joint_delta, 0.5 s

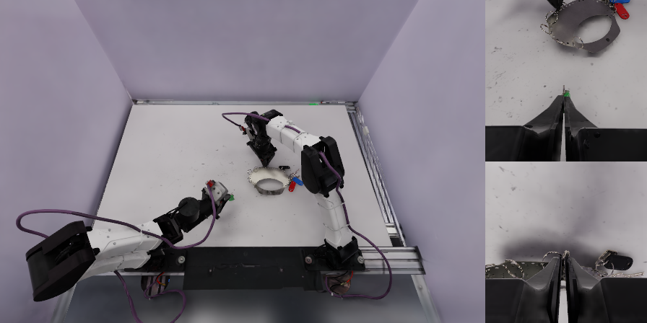R joints 31 132 111 -65 2 0, 371 -85 48, 9 2 -100, 53 -85 3, 3. L joints -56 62 9 39 -10 -2, 199 60 103, 67 -70 -25, -72 -69 -1, 4. Camera -110 11 854, 52 -1 -86, -1 -100 0

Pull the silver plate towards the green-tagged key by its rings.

R512529508473485471497 L500500500500500500496
